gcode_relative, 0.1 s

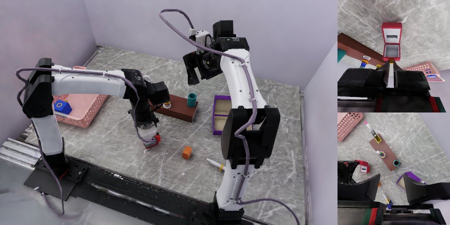R 395 -104 244, 40 55 -73, 78 -62 -4, 74. L 241 62 106, 10 0 -100, -68 73 -7, 12. Camera -211 -204 799, 59 21 -78, 33 -95 -1

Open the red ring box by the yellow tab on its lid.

T1 G91 G1 X-0.2 Y0.4 Z1.0 A0.0 B0.0 C0.0 S74.8
T2 G91 G1 X0.0 Y0.0 Z0.0 A0.2 B0.0 C0.0 S0.0
